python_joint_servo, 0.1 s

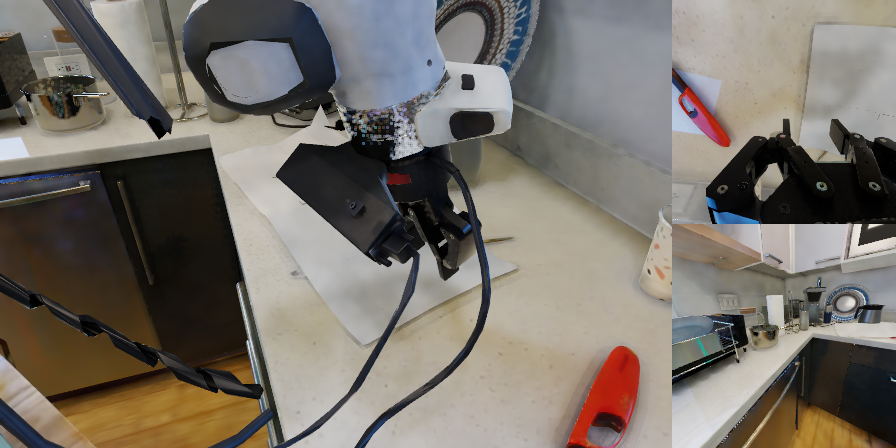R joints -17 9 -33 -119 24 144 -43, 440 -472 114, 31 -14 -94, 40 92 0, 50. Camera 71 -605 411, 68 48 -56, 57 -82 -1
arm.servo_j([-0.296, 0.156, -0.571, -2.080, 0.416, 2.505, -0.745])
arm.gripper.move(0.050)

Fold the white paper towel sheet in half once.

arm.servo_j([-0.302, 0.230, -0.548, -2.047, 0.485, 2.533, -0.774])
